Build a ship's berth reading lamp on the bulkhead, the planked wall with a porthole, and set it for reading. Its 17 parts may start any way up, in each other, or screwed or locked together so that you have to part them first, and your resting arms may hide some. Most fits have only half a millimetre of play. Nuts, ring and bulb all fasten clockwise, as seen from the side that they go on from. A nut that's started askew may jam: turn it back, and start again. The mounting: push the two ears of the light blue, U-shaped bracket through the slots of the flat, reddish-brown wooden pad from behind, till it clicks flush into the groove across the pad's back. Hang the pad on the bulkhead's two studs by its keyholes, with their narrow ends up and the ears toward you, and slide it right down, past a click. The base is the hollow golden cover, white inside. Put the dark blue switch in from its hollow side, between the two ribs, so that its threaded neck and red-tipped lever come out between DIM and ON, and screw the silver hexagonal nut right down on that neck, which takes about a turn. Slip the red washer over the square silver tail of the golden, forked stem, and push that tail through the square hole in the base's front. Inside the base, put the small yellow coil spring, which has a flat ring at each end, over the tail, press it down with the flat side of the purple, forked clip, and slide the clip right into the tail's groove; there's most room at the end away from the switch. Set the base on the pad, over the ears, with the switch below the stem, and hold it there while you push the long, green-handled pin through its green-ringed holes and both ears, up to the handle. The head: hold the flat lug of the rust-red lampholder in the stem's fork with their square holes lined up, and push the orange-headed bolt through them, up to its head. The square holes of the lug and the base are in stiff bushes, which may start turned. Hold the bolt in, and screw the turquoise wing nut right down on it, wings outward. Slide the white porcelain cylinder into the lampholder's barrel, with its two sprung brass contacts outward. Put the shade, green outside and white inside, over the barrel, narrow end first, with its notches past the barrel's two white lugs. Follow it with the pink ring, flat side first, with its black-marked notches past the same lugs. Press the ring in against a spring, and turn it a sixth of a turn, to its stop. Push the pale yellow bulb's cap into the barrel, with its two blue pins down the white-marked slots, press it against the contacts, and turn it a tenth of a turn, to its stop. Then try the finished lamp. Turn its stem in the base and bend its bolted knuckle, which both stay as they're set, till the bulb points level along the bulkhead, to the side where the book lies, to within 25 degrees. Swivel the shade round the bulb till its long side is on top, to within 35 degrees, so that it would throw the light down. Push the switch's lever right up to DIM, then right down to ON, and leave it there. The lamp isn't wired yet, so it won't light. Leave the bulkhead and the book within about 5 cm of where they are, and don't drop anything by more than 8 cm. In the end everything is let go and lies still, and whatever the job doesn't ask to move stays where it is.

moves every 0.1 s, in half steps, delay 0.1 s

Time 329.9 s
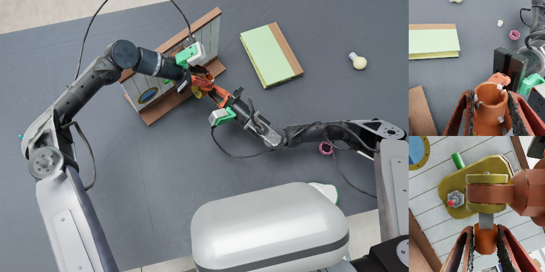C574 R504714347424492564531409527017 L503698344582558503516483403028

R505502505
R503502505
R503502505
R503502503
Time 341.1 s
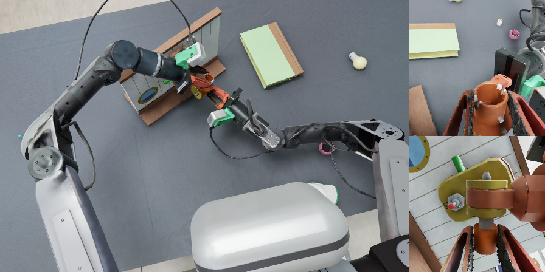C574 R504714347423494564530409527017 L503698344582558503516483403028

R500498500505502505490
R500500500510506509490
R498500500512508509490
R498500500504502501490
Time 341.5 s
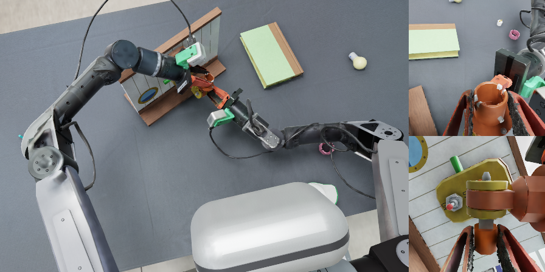C574 R503713347425489565533409523017 L503698344582558503516483403028

R498500500493498494490
R498498500493496496490
hold
hold
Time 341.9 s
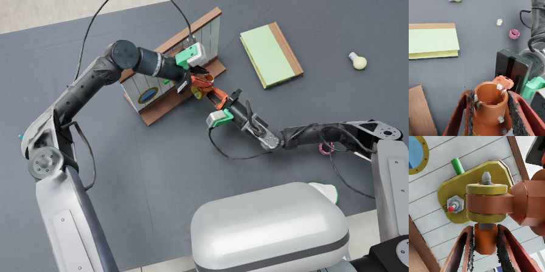C574 R503713346424491564532409525017 L503698344581558503515483403028

R502500500
hold
R500500500
hold
R500498500
R500500500
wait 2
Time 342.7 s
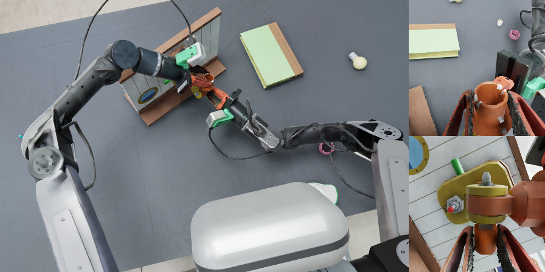C574 R503713346424491564532409525017 L503698344582558503516483403028

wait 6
R500500500498502502490
R500502498496504501490
R500502498495506503490
hold
hold
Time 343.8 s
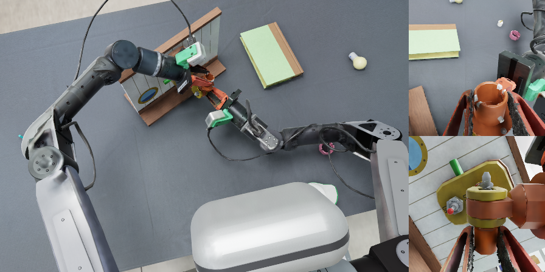C574 R502713346425491566534410526017 L504698344582557504516483403028

hold
R503502503500500498490
hold
R503500503
hold
R502500502
hold
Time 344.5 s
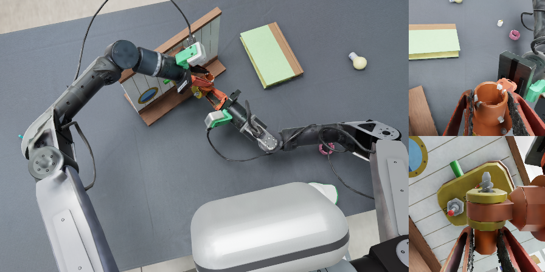C574 R502713346425491566534410526017 L504698344582558503516483403028

hold
R500500500
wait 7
R500500500500498502490
R498500500500496502490
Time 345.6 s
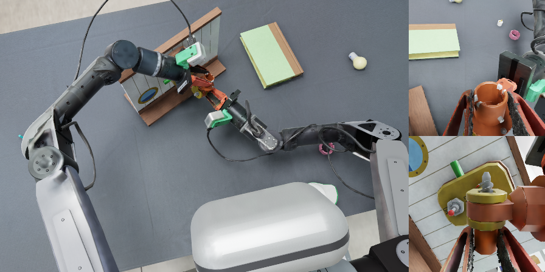C574 R502713346425492566534410527017 L504698344582558503516483403028

R498500500502494500490
R498500500502494500490
R498500500497494497490
R498500500491494494490
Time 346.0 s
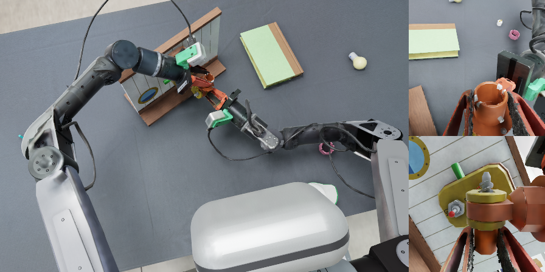C574 R502713346423491564533410528017 L504698344582558503516483403028

R498500500498498500490
R495498497505500507490
R493498496508504510490
R493498496510506509490
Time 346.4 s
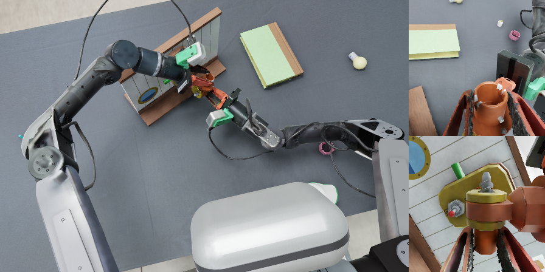C574 R502713346424490564534410527017 L504698344582558503516483403028

R493498494503500503490
R495498495495494497490
R495498497495496497490
R497498497
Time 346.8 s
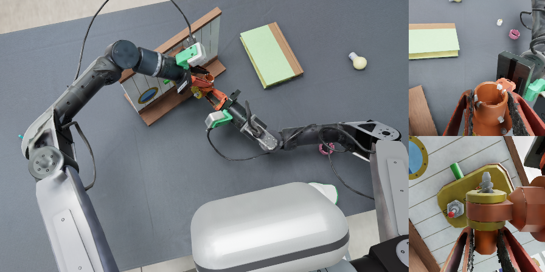C574 R502713346424491564533410526017 L504698344582558503516483403028

R493496496
R493496496
R493496496
R493496496
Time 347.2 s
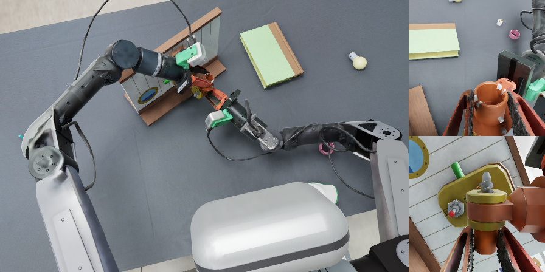C574 R502713346424491564533410527017 L504698344582558503516483403028

R493496496
R493496496
R500500500500500500490
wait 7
L500500502500500500519
L500500502500500500519
L498502500500500500514
L499502496
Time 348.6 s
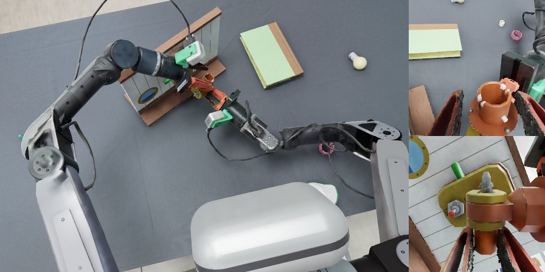C574 R502713346424491564533410527017 L503698345582558504517484403046

L501500494
L501500496
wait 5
L464474498
L427450496
L404430509514500509500
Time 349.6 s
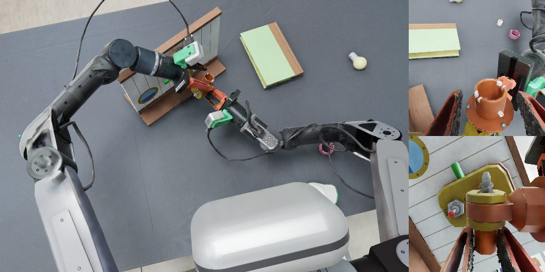C574 R502713346424491564533410527017 L498694344582558503515483403046

L401424519529502519500
L410422516534506524500
L413422515532506524500
L411424513532504524500
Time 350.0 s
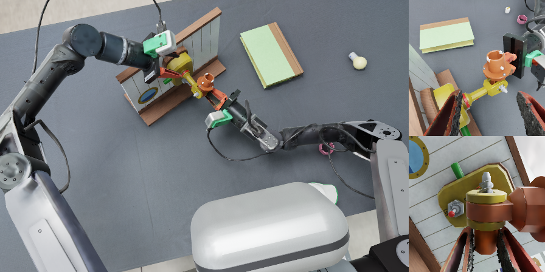C574 R502713346424491564533410527017 L481680347573567512512505401046

L409426512531502526500
L406428507531502526478
L406428505529504525478
L401432502529502527488
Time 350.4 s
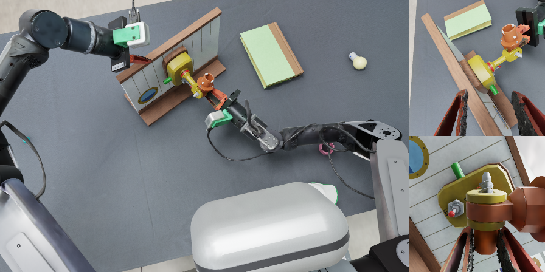C574 R502713346424491564533410527017 L463667349561575525506527404026

L401434502529500527500
L398438497527500527500
L397442495525500526500
L395450493522500528500
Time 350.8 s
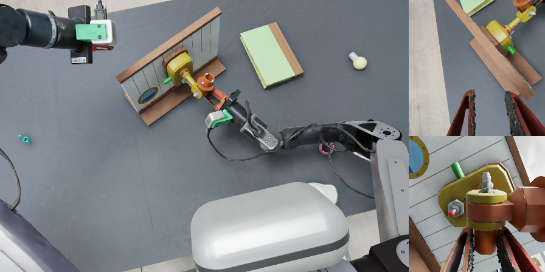C574 R502713346424491564533410527017 L447658349548580537498543410025

L393456492522500528500
L389468491520498529500
L388478489518498529500
L386496488512498529500
